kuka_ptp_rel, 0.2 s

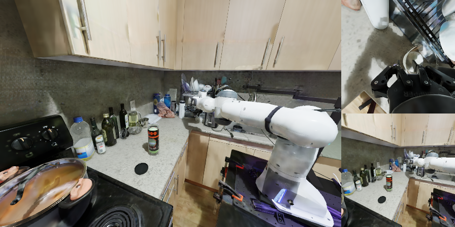R joints -15 93 -81 -50 89 122 141, 607 -632 68, 22 -33 -92, -49 -85 18, 45. Camera 214 563 523, 50 -80 -33, -84 -54 2

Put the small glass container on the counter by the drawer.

PTP_REL {A1 -1.33, A2 -1.27, A3 4.21, A4 1.55, A5 -4.46, A6 2.04, A7 0.74}
GRIP(45.5)
